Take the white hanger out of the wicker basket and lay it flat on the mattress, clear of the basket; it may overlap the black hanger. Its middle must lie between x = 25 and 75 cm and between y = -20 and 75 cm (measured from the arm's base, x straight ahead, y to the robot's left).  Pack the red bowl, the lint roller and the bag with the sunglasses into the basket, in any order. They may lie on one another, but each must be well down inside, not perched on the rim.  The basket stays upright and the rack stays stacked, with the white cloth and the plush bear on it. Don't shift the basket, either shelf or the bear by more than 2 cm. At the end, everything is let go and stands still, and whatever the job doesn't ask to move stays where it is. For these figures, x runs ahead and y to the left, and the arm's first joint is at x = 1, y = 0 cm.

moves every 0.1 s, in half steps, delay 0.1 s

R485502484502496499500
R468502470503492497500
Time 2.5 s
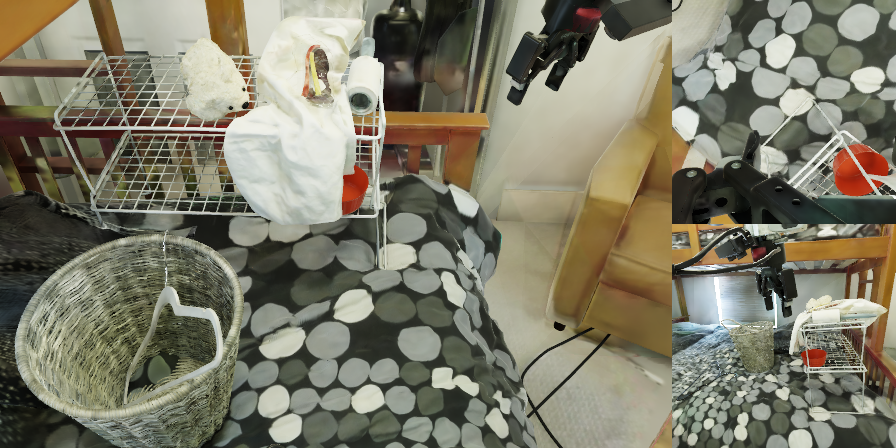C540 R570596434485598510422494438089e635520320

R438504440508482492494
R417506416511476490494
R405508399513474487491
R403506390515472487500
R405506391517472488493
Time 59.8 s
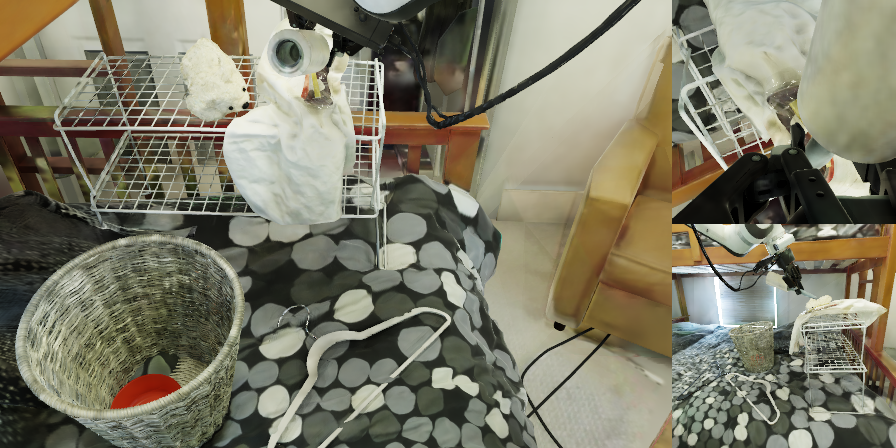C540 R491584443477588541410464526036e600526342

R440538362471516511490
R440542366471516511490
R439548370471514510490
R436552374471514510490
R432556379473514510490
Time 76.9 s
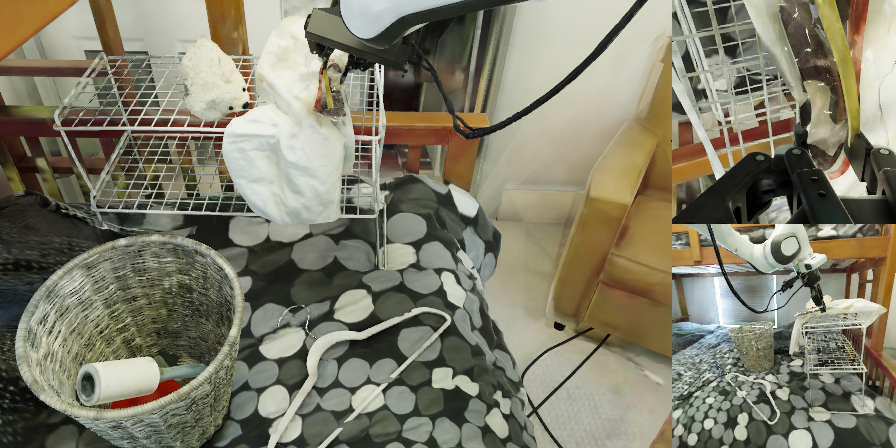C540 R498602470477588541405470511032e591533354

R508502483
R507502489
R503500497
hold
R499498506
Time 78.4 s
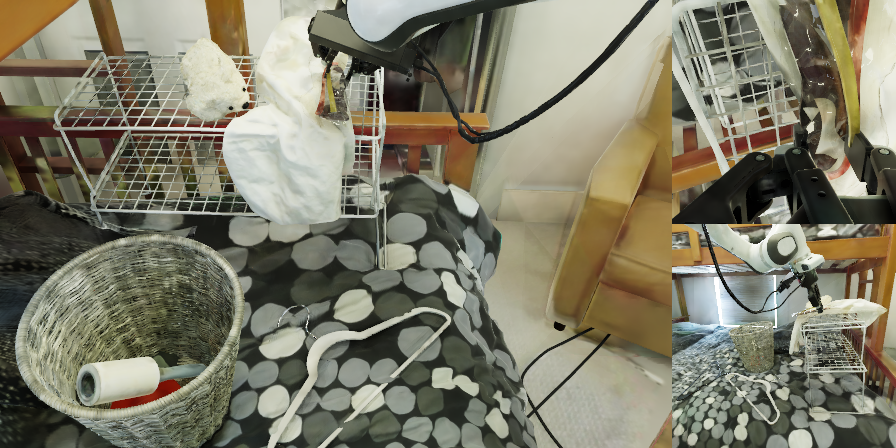C540 R499603467476588540405469512032e593532353

R499502504
R499502504
R500502502
R498502501
hold
R500476500
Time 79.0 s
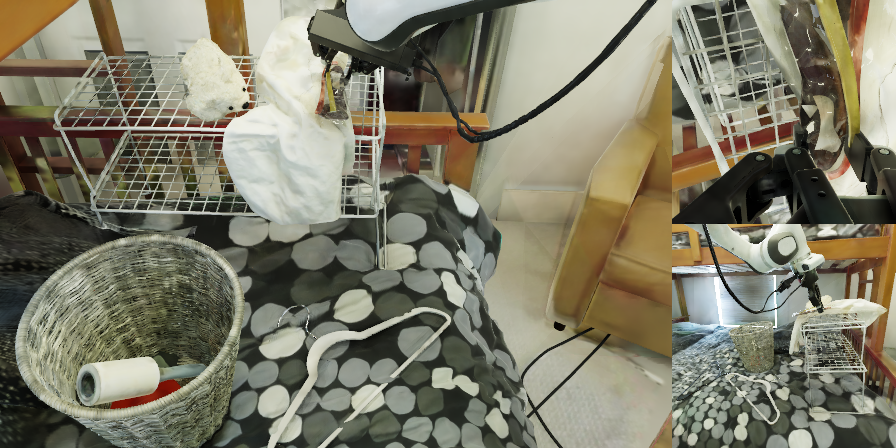C540 R499602468477588541405469512032e593532353

R500450500
R502428499
R505418495
R506438491
R509464490
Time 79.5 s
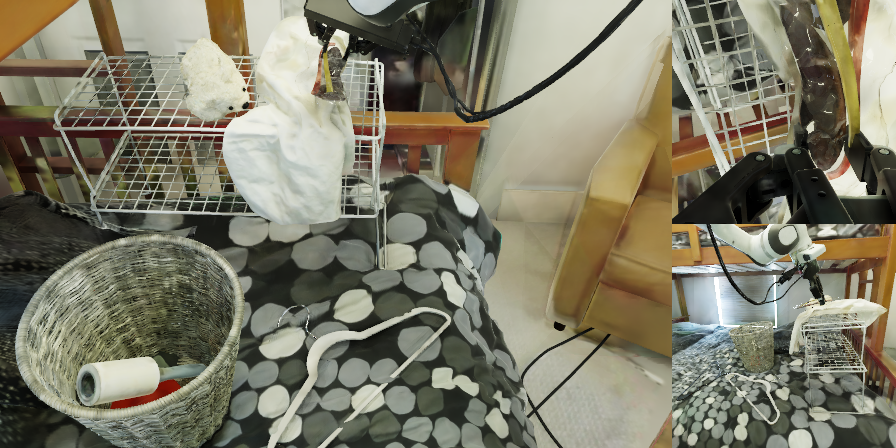C540 R498595469476588542406469512032e593532353

R509486490
R509498490
R509500490
R509500490
R508498492
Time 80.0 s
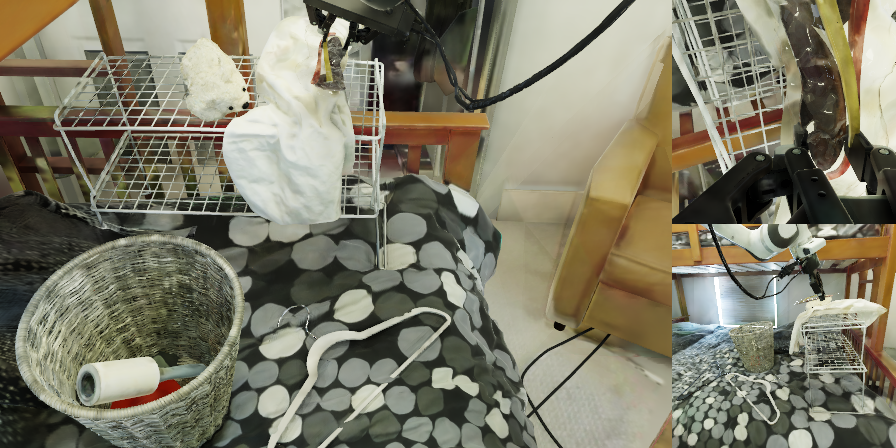C540 R498590469476588541406469512032e593532353

R506498493
R506496493
R503498495
R503500495
R503502497
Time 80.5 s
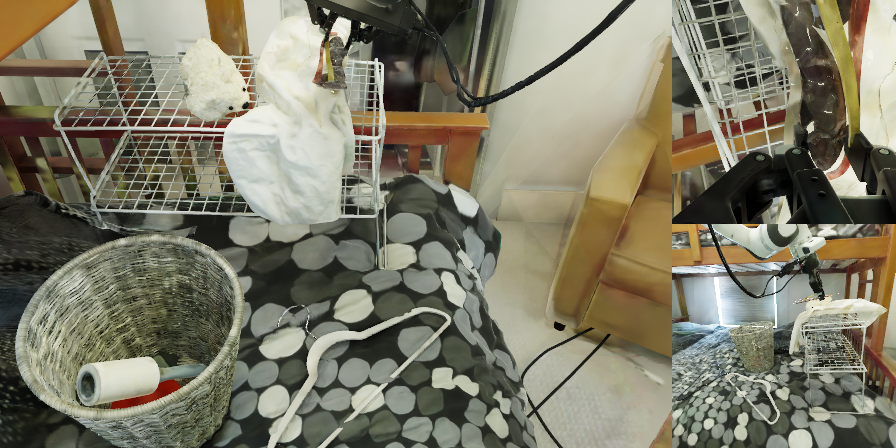C540 R498590468477588541406469512032e594532352

R501504496
R501504496
R500504498
hold
hold
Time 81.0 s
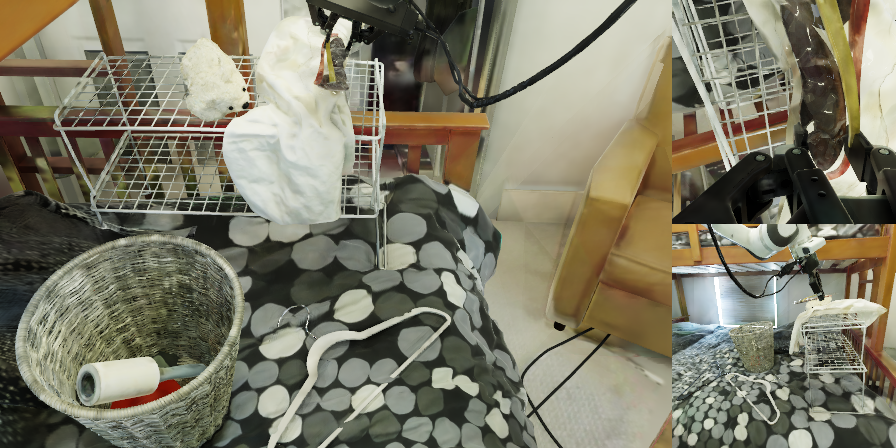C540 R499590468477589541405470512032e594531352

hold
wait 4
R479494474493504504490
R462490446486508507490
R437484409478516513490
R421478384472522516490
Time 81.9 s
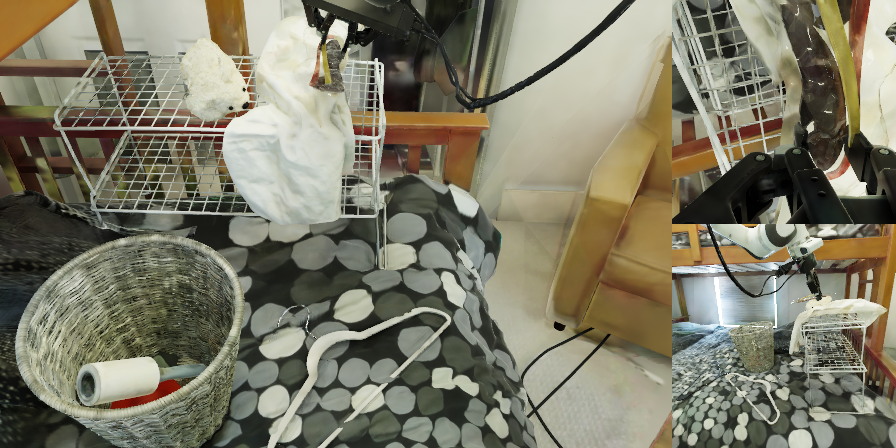C540 R496590464476589538406469513032e594531351

R413476372467524517490
R412478370465526516490
R418490371467526517490
R421500374468526515490
R426516371468524513490
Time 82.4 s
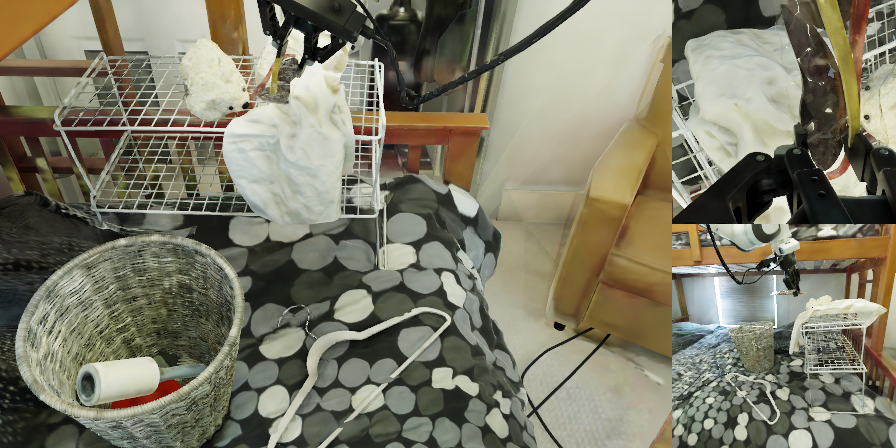C540 R480587439470592526412463530032e593530347

R432528371471524511490
R439542368472522512490
R445552368473522510490
R447556368474522512490
R449558370476522513490
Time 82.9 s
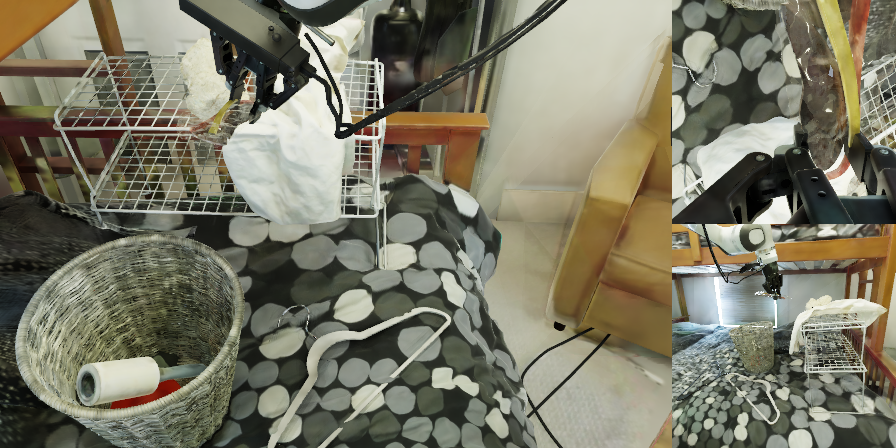C540 R467593414466593514418464544032e592529342

R450558373476522513490
R450560373477520511490
R453568380478520507490
R453576388478522505490
R455592405480522497490
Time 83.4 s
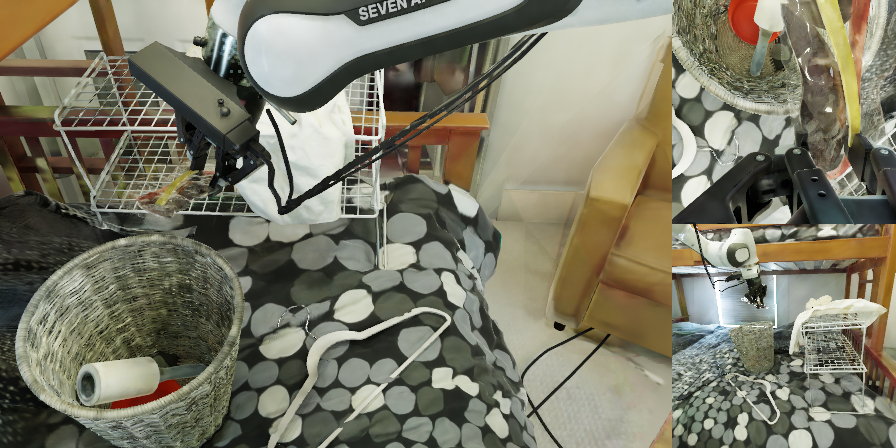C540 R457605388463593506424466555032e590529338

R454606419481522493490
R453622439483522486490
R453632456486522480490
R454638470487522476490
R453640481490520473490
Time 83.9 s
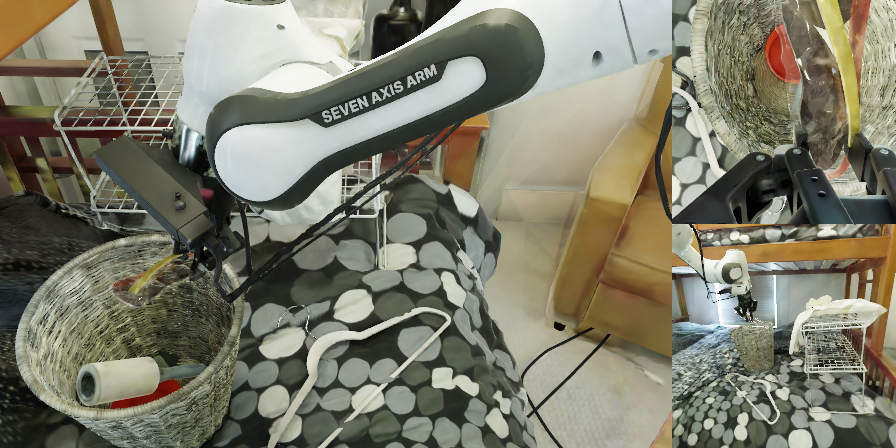C540 R453625371471596500427477564032e582534337

R455640489491518469490
R456640494491518467490
R458638504489514467490
R460638511487510468490
R462636522487508470490
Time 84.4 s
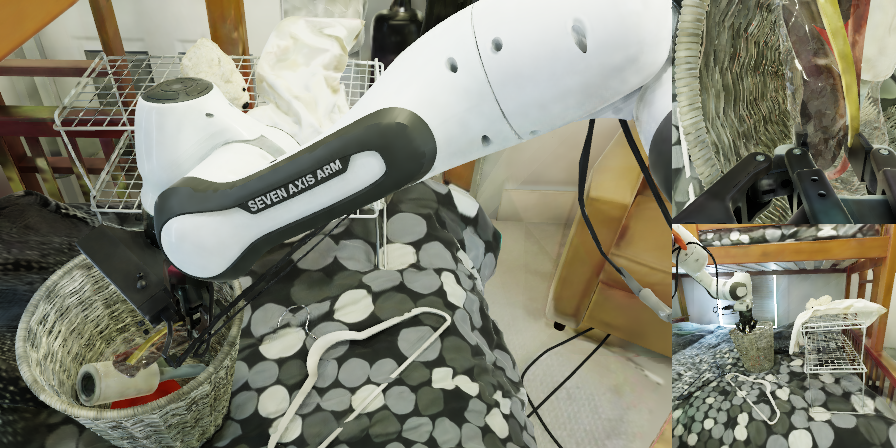C540 R450649367487599495428494569032e568546338

R464636528484506473490
R461630534493510476490
R458628537501512478490
R460614531508512483490
R462602528513510487490
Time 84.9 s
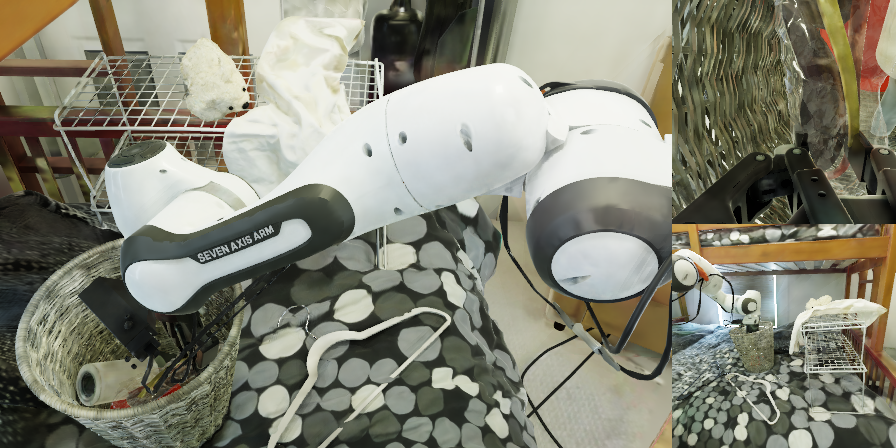C540 R448672370505599490430510570032e554568343

R470582524513508491490
R477564517510506494490
R483540512507506498490
R487522509505506497490
R492510506505506497490
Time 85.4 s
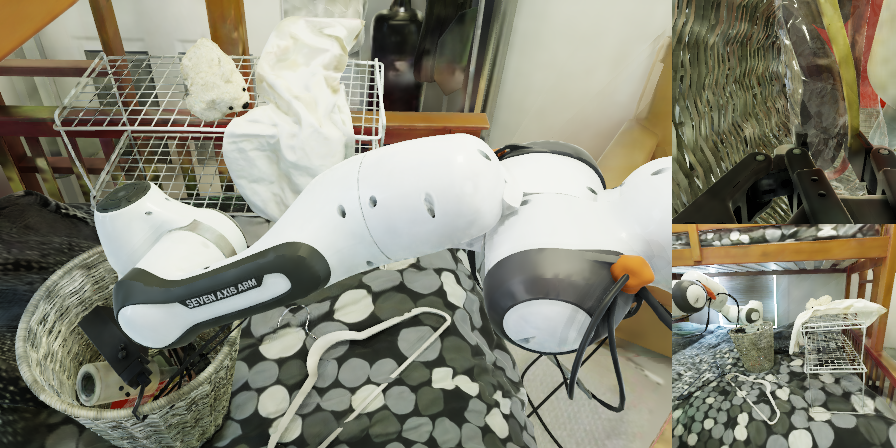C540 R444687374509599494432510572032e549585344

R495506505503506497490
R497508503503506497514
R499510504503506497514
R497512503503504497514
R496508501502502499509
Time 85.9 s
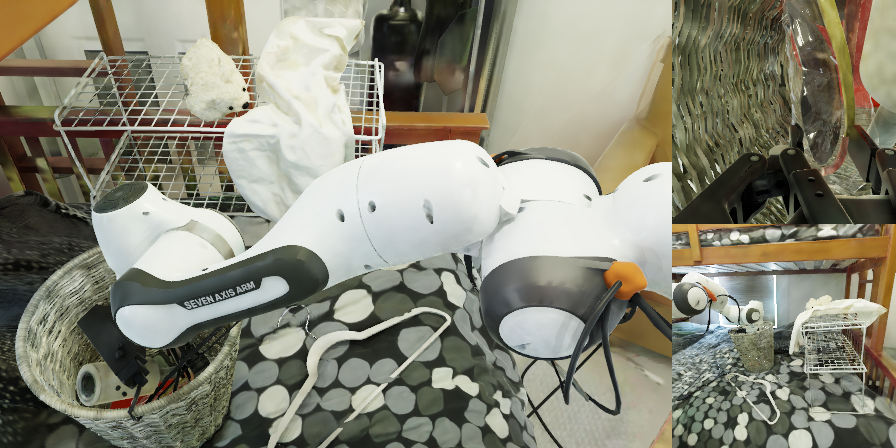C540 R444687374510599495433510573037e548587344

R494504501
R494502501
R494502501
R494502501
R494502501
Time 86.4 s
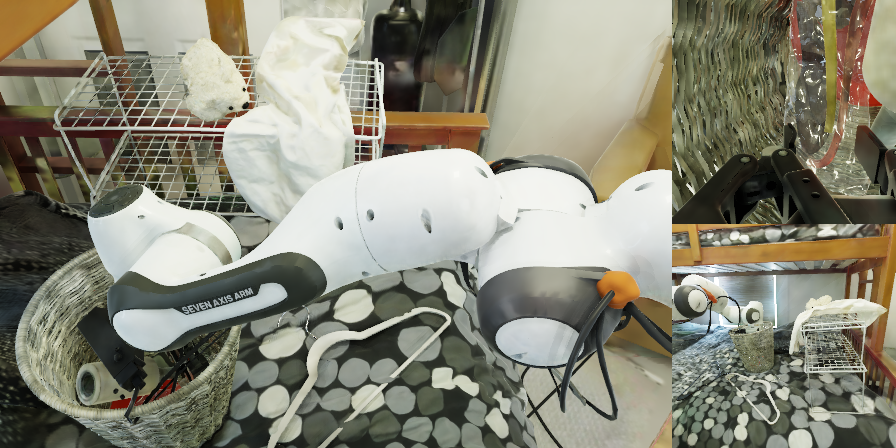C540 R444688374512599496434511574046e548589344

R494502501
R494502501
R494502501
R494502501
R494502501
R494502501
R494502501
R494502501
R494502501
R494502501
R494470499500500508500
R495436497499500512500
R498392493498502518500
R507354487495502521500
R523330481491502520500
R539324476491500520500
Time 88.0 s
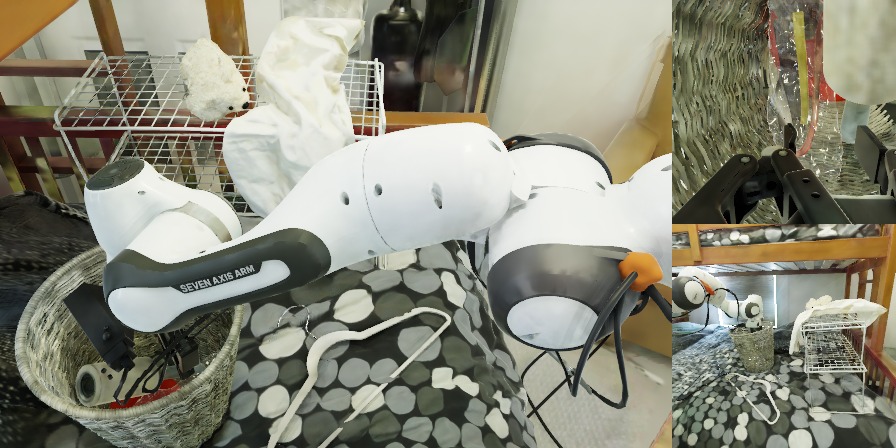C540 R440679376504600498434504575046e549582344

R549330475491498522500
R556338474494498525500
R563346476495496528500
R569350477499496529500
R573350478501494531500
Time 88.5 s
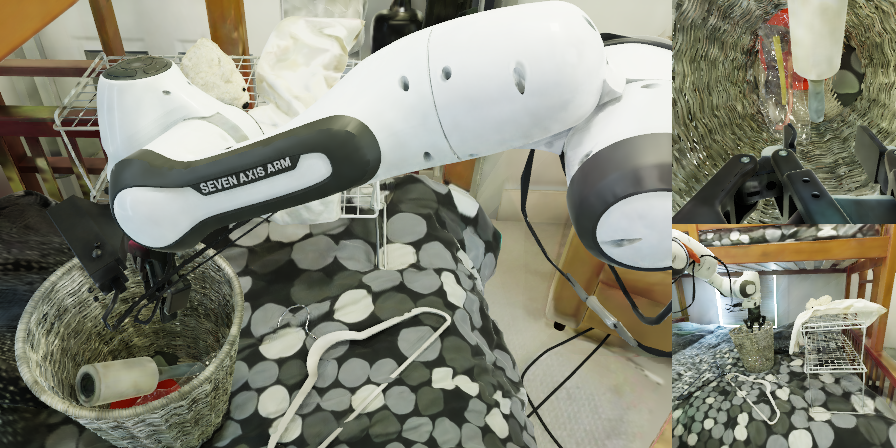C540 R439644376486599498436493577046e561556341

R576350481503494532500
R578352482504494534500
R578354484504494534500
R574376483503494530500
R570398482502494525500
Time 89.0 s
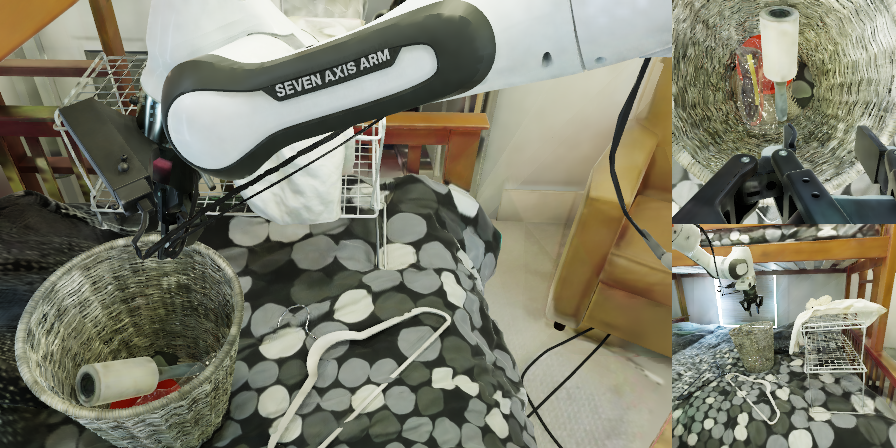C540 R444614377465594502439476576046e578537338

R558442481502494517500
R546476480500494508500
R538500480499494504500
R529508482500494502500
R524508485499494504500
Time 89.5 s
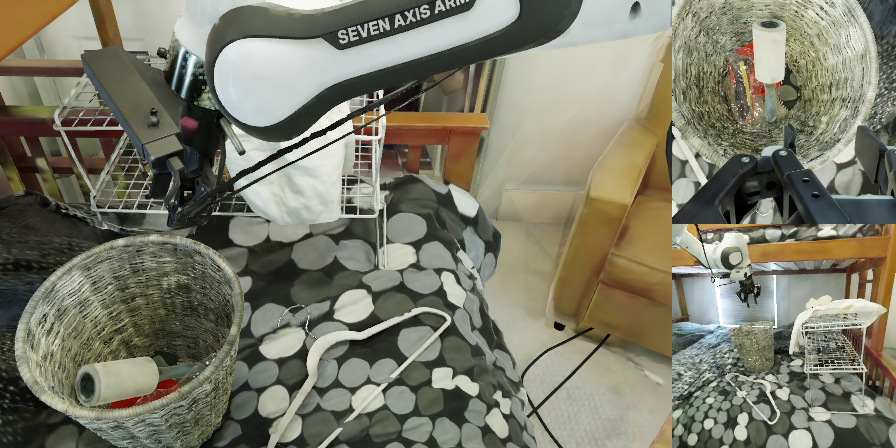C540 R449604377459591503441471576046e588530336

R522504485499494504500
R524504485
R526508488
R519510490
R512512495
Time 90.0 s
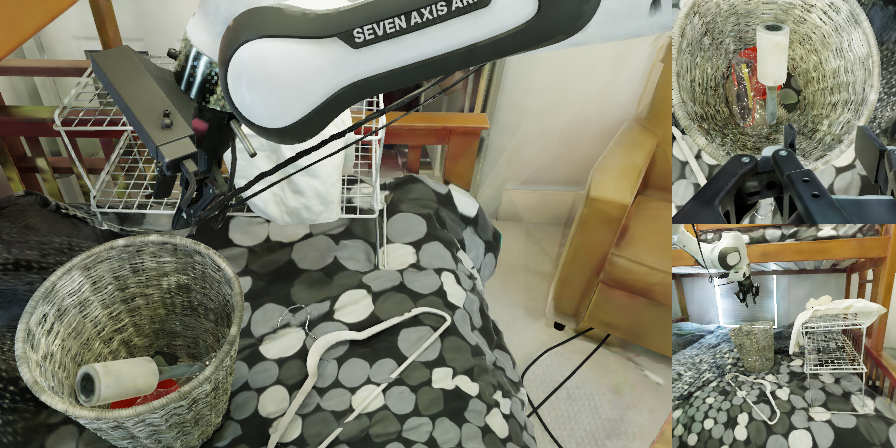C540 R450603376457590502440470574046e590529335

R502510499
R498506501
R494502501
R493500502
R493500502
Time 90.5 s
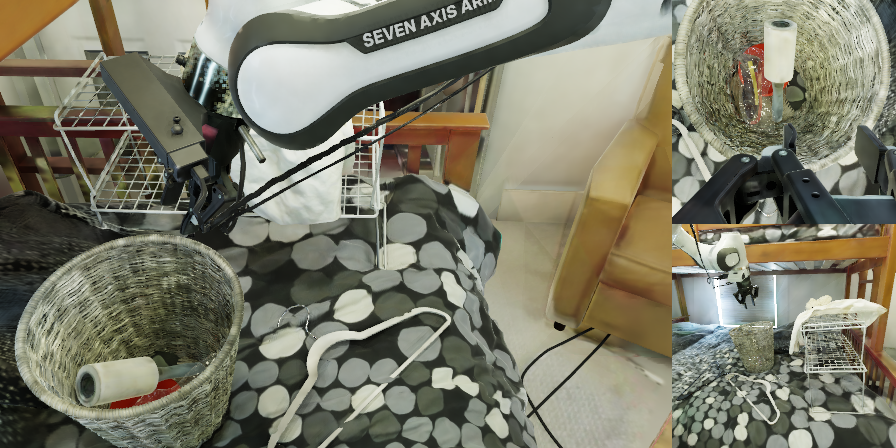C540 R452604375457590501440470574046e592528335

R493500502
R493500502
R493500502
R493500502
R493500502
R493500502
R496500501
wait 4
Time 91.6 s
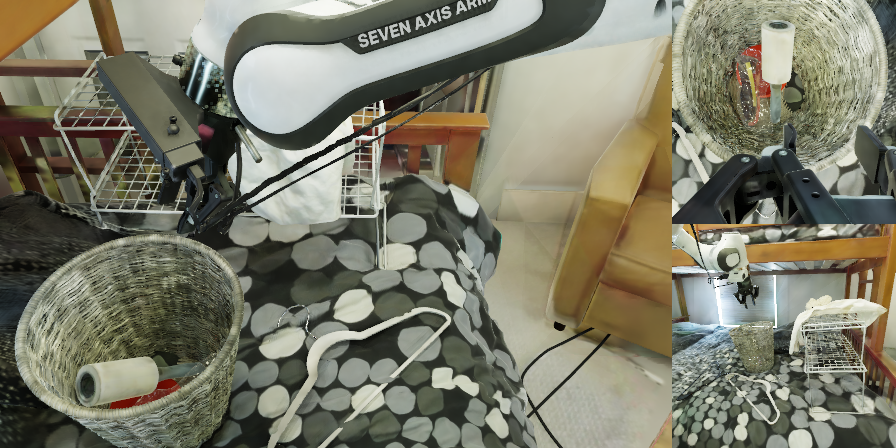C540 R452604375457590502440470574046e591528335

hold
hold
hold
hold
hold
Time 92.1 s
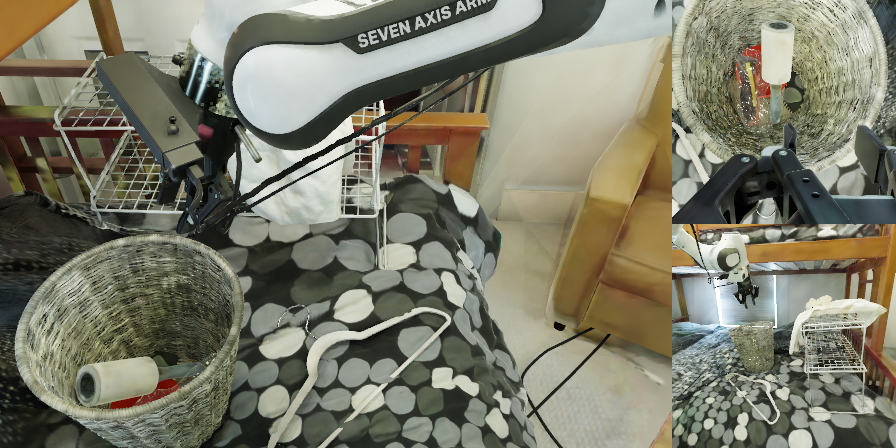C540 R451604375457590502440470574046e591528335

hold
hold
hold
hold
hold
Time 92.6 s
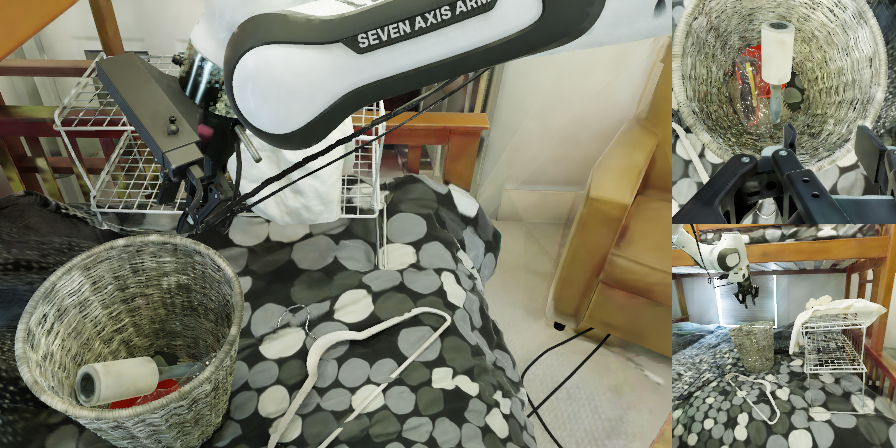C540 R451604375457590502440470574046e591528335

done
